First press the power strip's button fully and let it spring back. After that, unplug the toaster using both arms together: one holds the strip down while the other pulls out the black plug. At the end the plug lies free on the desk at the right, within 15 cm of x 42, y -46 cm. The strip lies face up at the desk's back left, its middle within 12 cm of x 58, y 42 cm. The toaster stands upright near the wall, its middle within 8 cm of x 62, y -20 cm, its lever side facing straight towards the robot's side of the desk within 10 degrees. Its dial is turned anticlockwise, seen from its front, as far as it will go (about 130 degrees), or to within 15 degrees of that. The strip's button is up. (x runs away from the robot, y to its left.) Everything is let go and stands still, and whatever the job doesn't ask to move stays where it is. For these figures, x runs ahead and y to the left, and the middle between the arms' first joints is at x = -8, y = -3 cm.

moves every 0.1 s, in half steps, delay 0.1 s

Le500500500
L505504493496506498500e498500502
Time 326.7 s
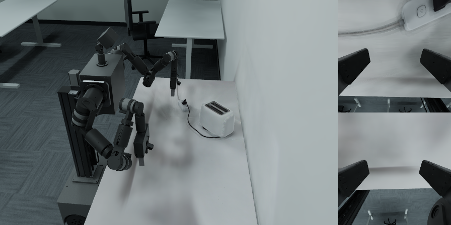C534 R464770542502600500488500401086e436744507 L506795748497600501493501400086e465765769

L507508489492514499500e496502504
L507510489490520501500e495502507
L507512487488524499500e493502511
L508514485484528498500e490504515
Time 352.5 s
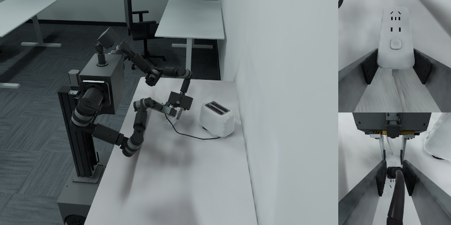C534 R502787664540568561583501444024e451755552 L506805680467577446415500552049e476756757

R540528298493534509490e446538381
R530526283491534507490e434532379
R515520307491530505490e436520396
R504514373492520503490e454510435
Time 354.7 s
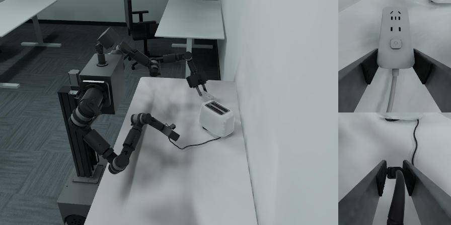C534 R508793616551574544565500424024e438761527 L565804756538577449420500440049e469750784

hold
hold
hold
L500512500
L500522500
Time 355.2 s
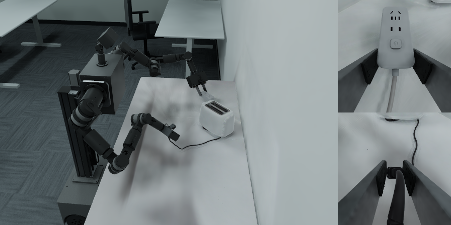C534 R508793616551574544565500424024e438761527 L565805756539577449420500440049e469750784

L498524498
L498524500
L498520500
L500514500
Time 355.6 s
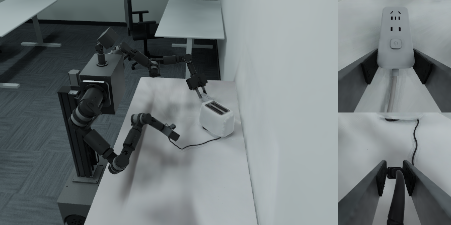C534 R508793616551574544565500424024e438761527 L564810756538577449420500440049e468751783

L500512500
L500510500
L500504500500500500524
L500502500500500500524
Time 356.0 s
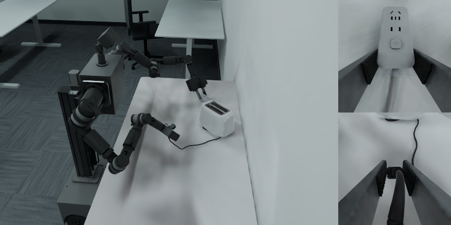C534 R508793616551574544565500424024e438761527 L564812756538576448420500440063e468752783

L500500500500500500509
hold
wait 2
L500488500
L500478500
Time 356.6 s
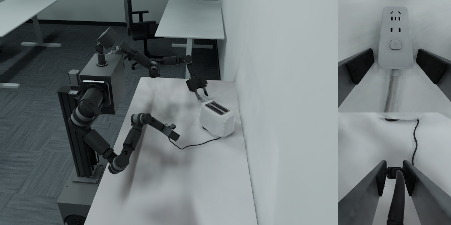C534 R508793616551574544565500424024e438761527 L564811755539576448420500440072e468752783

L500484500
L500482500
L500476500
L500484500
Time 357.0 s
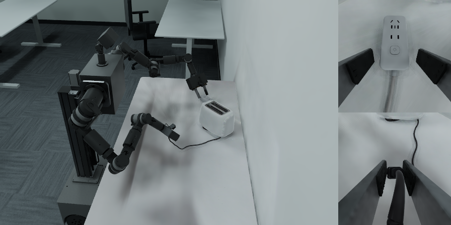C534 R508793616551574544565500424024e438761527 L564806755539576448420500440072e468751784

L500482500
L500476500
L500482502
L500482502500500500491
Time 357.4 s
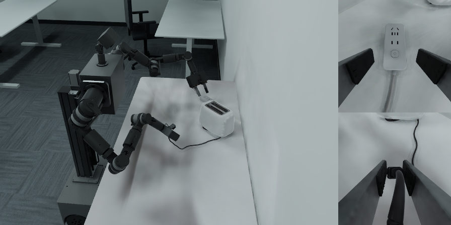C534 R508793616551574544565500424024e438761527 L565803755539576448420500440072e468750785

L500476500500500500491
L500482500
L500484500500500500484
L500476500500500502484
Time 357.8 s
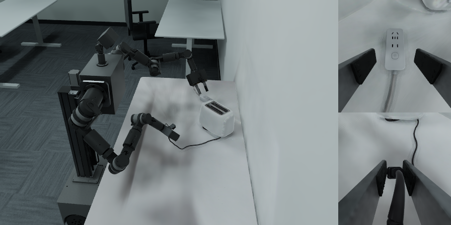C534 R508793616551574544565500424024e438761527 L565799755539576448420500440055e469749785

L500482500500500500494
L500482500500500500484
L500476500500500500484
L500482500500500500493
